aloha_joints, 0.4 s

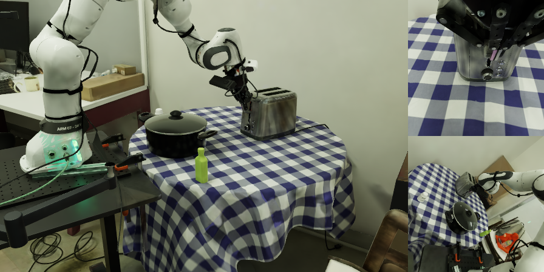R joints 6 37 -8 -106 10 160 -9, 714 -23 135, 29 -1 -96, 2 -100 1, 1. Camera -207 -1185 609, 49 79 -38, 85 -53 0
[0.112, 0.639, -0.147, -1.858, 0.182, 2.794, -0.163, 0.01]

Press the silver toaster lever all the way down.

[0.086, 0.695, -0.120, -1.833, 0.199, 2.824, -0.186, 0.00]
